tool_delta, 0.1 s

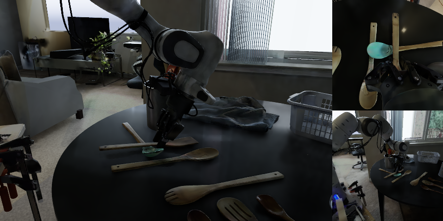R -22 355 698, -46 88 -15, -32 0 95, 36. Camera 373, 0 34 94, 100 0 0

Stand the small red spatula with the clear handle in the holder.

R501500499500500500464
